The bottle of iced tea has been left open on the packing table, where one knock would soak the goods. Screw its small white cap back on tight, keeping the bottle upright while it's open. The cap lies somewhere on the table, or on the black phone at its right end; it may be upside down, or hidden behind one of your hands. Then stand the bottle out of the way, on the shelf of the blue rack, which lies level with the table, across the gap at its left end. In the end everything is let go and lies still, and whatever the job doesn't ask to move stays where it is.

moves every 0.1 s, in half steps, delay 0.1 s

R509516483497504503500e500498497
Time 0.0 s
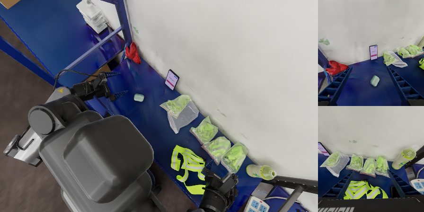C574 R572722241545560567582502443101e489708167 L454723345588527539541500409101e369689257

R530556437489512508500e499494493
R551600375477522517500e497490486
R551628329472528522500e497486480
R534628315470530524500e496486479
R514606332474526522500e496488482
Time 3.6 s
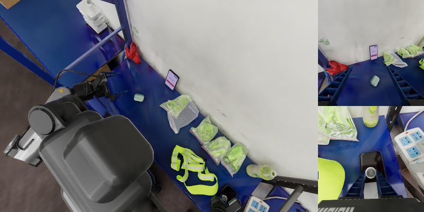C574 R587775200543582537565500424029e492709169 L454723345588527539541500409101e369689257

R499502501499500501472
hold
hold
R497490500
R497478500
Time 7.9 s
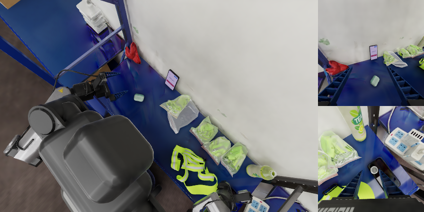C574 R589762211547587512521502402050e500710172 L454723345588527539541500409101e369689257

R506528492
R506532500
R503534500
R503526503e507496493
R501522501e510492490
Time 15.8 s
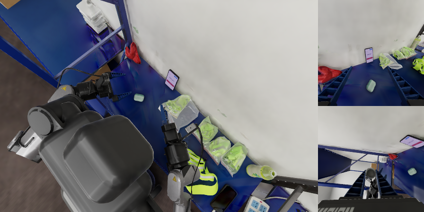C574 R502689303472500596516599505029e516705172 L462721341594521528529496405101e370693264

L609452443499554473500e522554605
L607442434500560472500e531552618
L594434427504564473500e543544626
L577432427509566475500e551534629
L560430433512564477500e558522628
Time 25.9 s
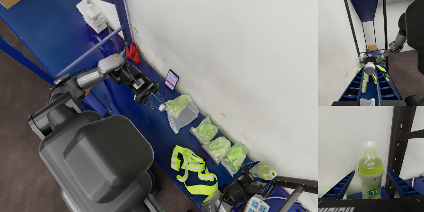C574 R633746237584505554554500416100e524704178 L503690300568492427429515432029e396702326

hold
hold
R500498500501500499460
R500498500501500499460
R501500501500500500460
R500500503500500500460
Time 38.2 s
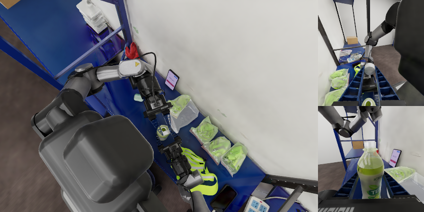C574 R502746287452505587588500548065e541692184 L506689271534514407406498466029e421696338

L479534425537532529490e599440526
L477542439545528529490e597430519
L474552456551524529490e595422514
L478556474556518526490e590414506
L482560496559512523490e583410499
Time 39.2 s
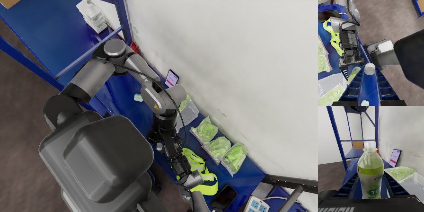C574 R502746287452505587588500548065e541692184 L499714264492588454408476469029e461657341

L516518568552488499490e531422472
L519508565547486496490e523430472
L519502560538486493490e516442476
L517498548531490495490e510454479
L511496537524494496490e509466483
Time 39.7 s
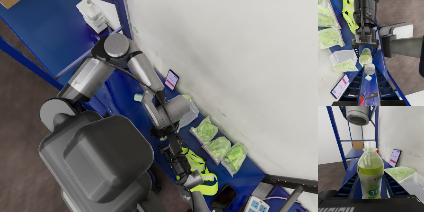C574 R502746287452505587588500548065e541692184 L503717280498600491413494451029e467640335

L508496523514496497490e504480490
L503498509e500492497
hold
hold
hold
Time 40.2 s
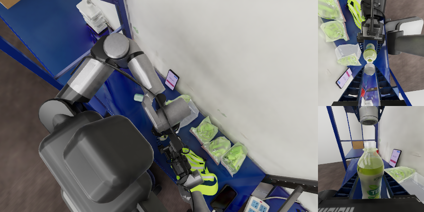C574 R502746287452505587588500548065e541692184 L504716283499600500415499448029e468636333

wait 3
L501506501
L501508501
L500510500e497476494
L499510499e496466493
L499506504
L499508501
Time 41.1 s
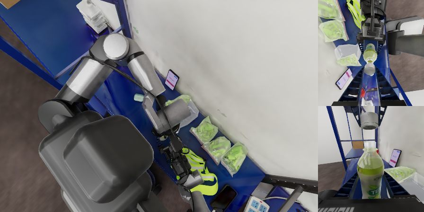C574 R502746287452505587588500548065e541692184 L505718284499600500415499448029e468632332

L500508500
L500510500e499478493
L499510499e497476491
L500506503
L499508501
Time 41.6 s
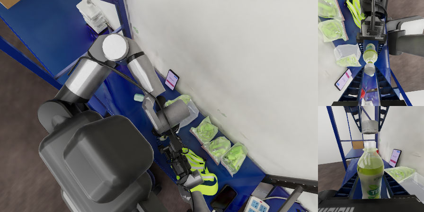C574 R502746287452505587588500548065e541692184 L504720284499600501415500448029e469630330

L499510499
L499506499
L499504499
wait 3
L499506496
L499508496
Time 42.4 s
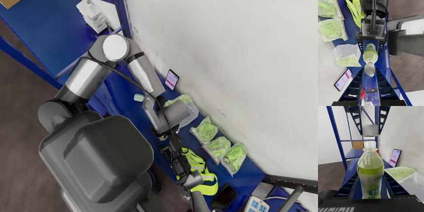C574 R502746287452505587588500548065e541692184 L505722284499600501415500448029e469630330

L497510497
L499508499
L499508499
L500508497
L499510499
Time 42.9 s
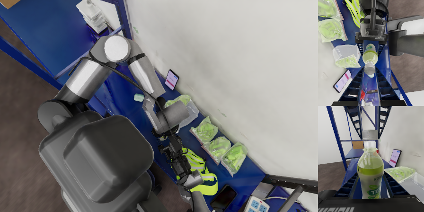C574 R502746287452505587588500548065e541692184 L504723284499600501415500448029e469631330

L499510499
L500510500e500494497
L500510500e500494497
L500506500
L500508500
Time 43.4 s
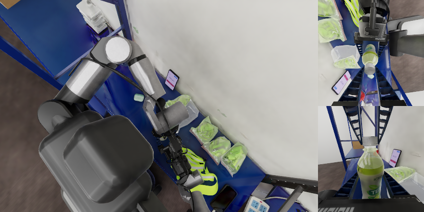C574 R502746287452505587588500548065e541692184 L504726284499600500415499448029e470631330

L500508500
L500506500
L499506501
L499506501
L497506500
L497506500
L499506501
L499506501
L499506501
L499506501
L499506501
L499506501
L497506500
L497506500
L499506501500546500490
L499506501500592500490
L497506500500604500490
L499502499500604500490
L500500500500604500490
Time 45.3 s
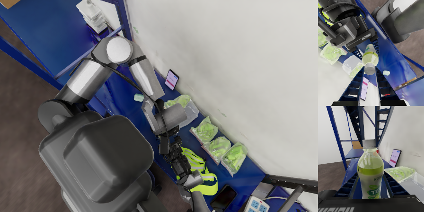C574 R502746287452505587588500548065e541692184 L504727284500600501402500519029e470633331

L500500500500604500490
L500500500500604500490
L500500500500604500490e494492503
L500500500500604500490e493490504
L500500500500604500490
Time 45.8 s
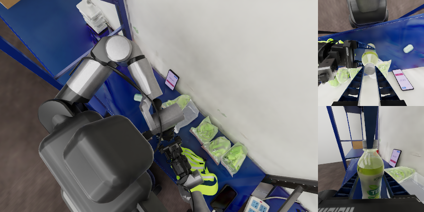C574 R502746287452505587588500548065e541692184 L505727283500600501454499589029e469634332

L500500500500604500490
R499500499500500500509 L500500500500604500490
L500500500499604501490
L500500503500604500490
L500500503500602500490e494496503
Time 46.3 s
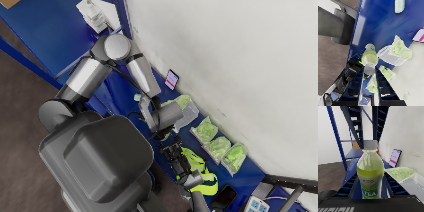C574 R502746287452504587588500548066e541692184 L505727283500600500549500587029e467635334

L501500501500604500490e496494501
L501500501500604500490
L500500503500602500490
L501500501500558500490
L500500500500512500490
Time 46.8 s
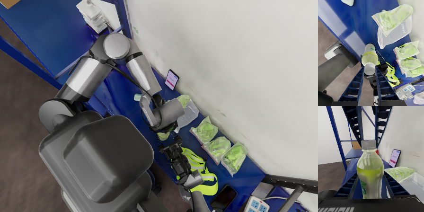C574 R503746287452504588588500548066e541692184 L504727283500600500599500513029e467636335

hold
hold
R500500500500500500490
hold
hold
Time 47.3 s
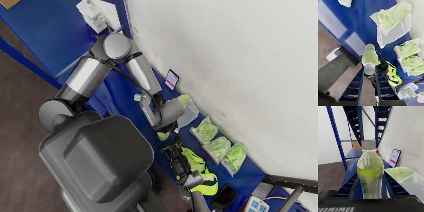C574 R503746287452504588588500548066e541692184 L504727283500600500599500511029e467636335

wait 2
L501500501500530500490
L501500501500560500490
L500500500500540500490
L500500500500510500490
hold
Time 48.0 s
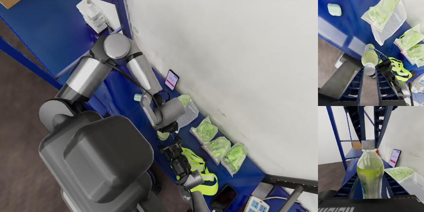C574 R503746287452504588588500548065e541692184 L504727283500600500599500485029e467637335

hold
R500500500500500500536 L500500500500500500540
R500500500500500500536 L500500500500500500540
R501500501500500500525 L499500499500500500540
R501500501500500500507 L499500499500500500540
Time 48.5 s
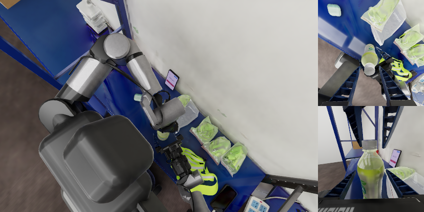C574 R502746287452504587588500548096e541692184 L504727283501600500599499484062e467637335

L500500500500500500531
L500500500500500500517
hold
hold
hold
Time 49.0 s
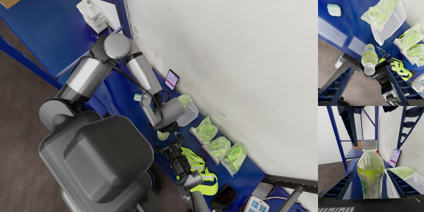C574 R502746287452504587588500548100e541692183 L504727283501600500599499484099e467636335

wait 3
R506498489 L500492500
R512496477 L500484500
R516496473 L500478500
R514496472 L501478501e496468493
R513496470 L501478501e494464491
R512498472 L503478503
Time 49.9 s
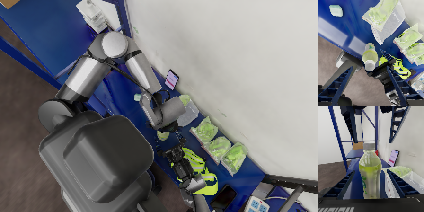C574 R505744283452504587588500548100e542689181 L504723283500600500599500484099e466633335

R512496475 L499480507
R513494473e511480492 L493482513
R514494472e511478492 L491482517
R514494475 L490482515
R514492475 L490482515e482478507
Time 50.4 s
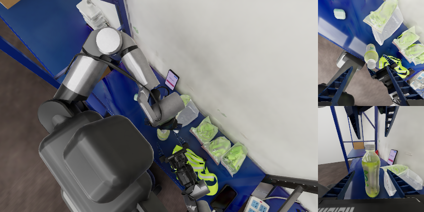C574 R508743276452504587587500549100e544685178 L503719285500600500599500484099e463629335

R514492475 L491482514e482478504
R513494476 L493482515
R509496480 L494488511
R507494482 L493490510
R507492482 L491492511
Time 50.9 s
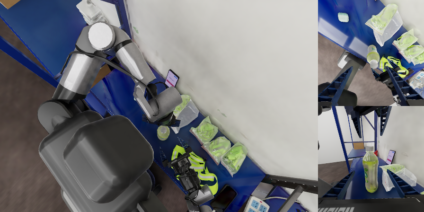C574 R512741271452504587588500548100e544682175 L501715288500600500599500484099e459626337

R507494482 L491492514
R506496483 L493494513
R506496486 L491494511
R504494487 L493496510
R504494487 L493496510
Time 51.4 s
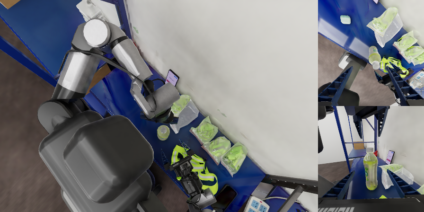C574 R514739268452504587588500548100e545679173 L499714291501600500599499484099e456625339

R504496487 L494496508
R504498490 L493496507
R503498492 L494498506
R503498492 L494498506
R503498489 L494498506
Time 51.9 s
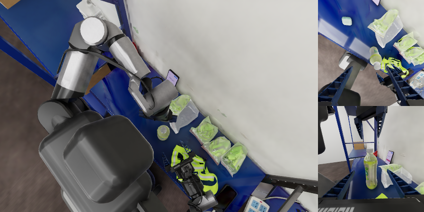C574 R515738266452504587588500548100e545677172 L498713293501600500599499484099e454624340

R503496489 L494498506
R502498490e507490501 L496498507
R503498492e506490503 L494496508
R504496493 L493496507
R507494493 L494498506
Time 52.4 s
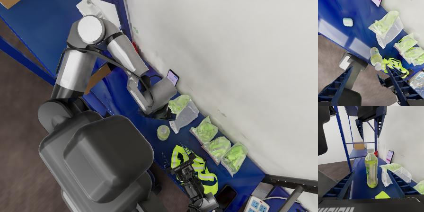C574 R515738263451504587587500549100e546676172 L497713294501600500599499484099e452624341

R504496493 L494498506
R503496494 L494498506
R501498496 L497498503
hold
hold
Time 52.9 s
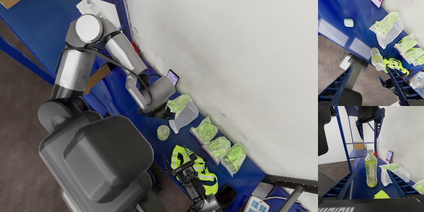C574 R516737262452504587587500548100e546675172 L496712295501600500599499484099e451624342

hold
L494502500497496503500e497504503
L484510496491486508500e496512507
L473518490486472517500e496522513
L462526481477458525500e491532517
L452528474471446534500e487540521
L447528466469434542500e483548525
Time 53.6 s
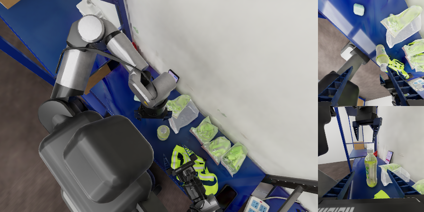C574 R516737262452504587588500548100e546675172 L489716292488598486599513507099e449629345

L447524457466426551500e479556527
L451518453463420556500e471562528
L459510453463414565500e464566527
L472504454461410572500e459570524
L488500462461408577500e453570521
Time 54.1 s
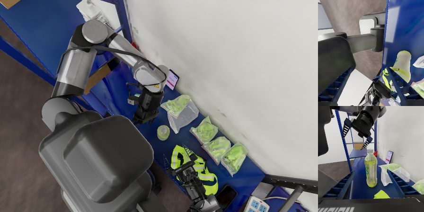C574 R516737262452504587588500548100e546675172 L477719278470570435545571554099e441645351

L500500475461408583500e448568515
L514502489461410586500e443566511
L524510504460414587500e442564507
L530518521460418587500e441560502
L529530538460422587500e439554498
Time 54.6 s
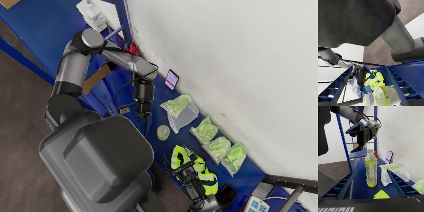C574 R516737262452504587588500548100e546675172 L480718276496528404453584527099e429660354

L526542553460428582500e439546495
L518552561463434576500e442540492
L509558564465440570500e445532490
L501560564468446562500e451526490
L495558558471454551500e459522490
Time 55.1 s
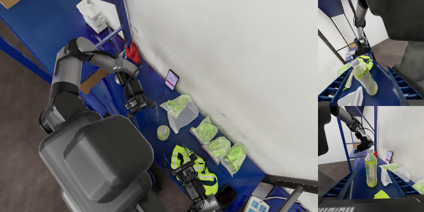C574 R516737262452504587588500548100e546675172 L486729289543507410413531461099e416670353

L491550551477464539500e466516491
L490538538484474530500e473510493
L491524523491484517500e482504496
L496512510497494508500e493500499
L499504504
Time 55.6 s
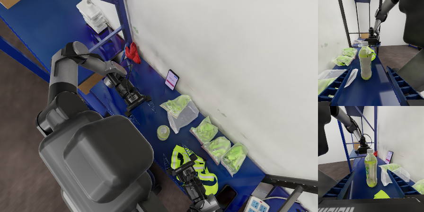C574 R516737262452504587588500548100e546675172 L485738299562508422421500438099e409674351

hold
hold
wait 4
L511514492500496497500e503516494
L541544473501488496500e513550482
L575578446499478496500e523590461
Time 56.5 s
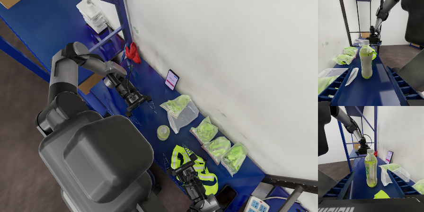C574 R516737262452504587588500548100e546675172 L487740298564509423423501436099e409677349

L595594426497472497500e527614439
L593596417496468501500e523614424
L576580426496470504500e515594424
L546550449494480506500e508560445
L519520479497490503500e500524475
